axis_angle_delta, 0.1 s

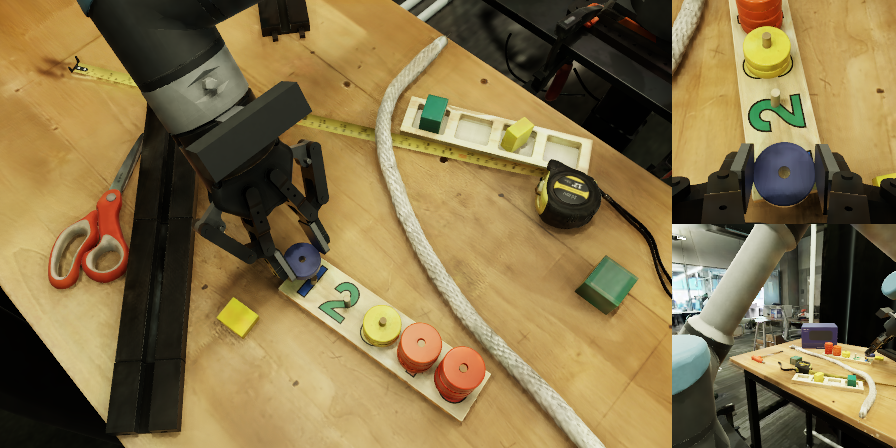R 665 -42 59, -2 61 -79, 100 3 0, 33. Camera 780 149 538, -30 -35 -89, -75 67 -1

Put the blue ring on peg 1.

position: 0.2 0.1 -0.2; rotation: 0.03 -0.02 1.00 2.0; gripper: 2.0
